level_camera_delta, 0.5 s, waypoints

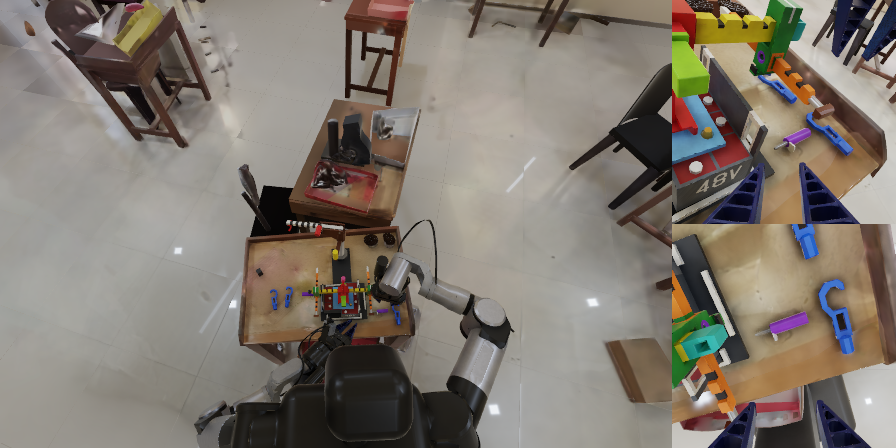R 164 1179 333, -1 100 3, 97 2 -25, 40. L 40 1221 266, 65 29 70, 75 -35 -56, 24. Camera 1338, -2 87 50, 100 2 0

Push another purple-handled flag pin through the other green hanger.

R524541483499567500501 L500500500500500500501
